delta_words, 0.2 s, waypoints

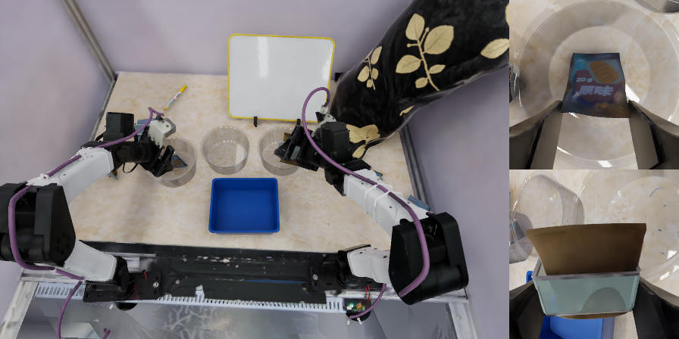R 97 727 457, -48 54 69, 79 61 8, 74. L -284 780 468, 45 74 50, 72 3 -69, 63. Camera 864, 0 87 49, 100 0 0

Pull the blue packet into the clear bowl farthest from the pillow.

R left 1 up 7 away 4 tipaway 3 cw 1 close 40 L left 2 down 7 away 1 tipnear 1 ccw 1 tipright 1 close 2
